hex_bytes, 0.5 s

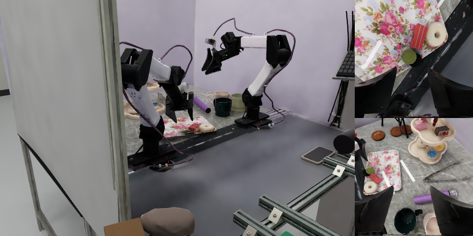R 142 334 1561, -93 35 -14, -15 0 99, 87. L 29 489 1261, 34 81 47, 94 -25 -24, 70. Camera 583, 0 36 93, 100 0 0

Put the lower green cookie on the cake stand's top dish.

80080080080080080000075C7A1A247E081D7F02F9
